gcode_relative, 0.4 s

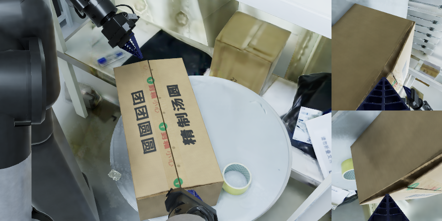R 279 -260 191, 29 58 -76, -64 71 29, 0. L 298 229 195, 48 -70 -53, 53 -26 81, 0. Camera 111 -539 958, 20 56 -80, 94 -34 0

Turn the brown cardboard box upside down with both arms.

T1 G91 G1 X-7.1 Y-3.5 Z-23.2 A2.4 B9.3 C-8.6 S0.0
T2 G91 G1 X5.2 Y3.2 Z-21.2 A-4.3 B12.5 C8.1 S0.0
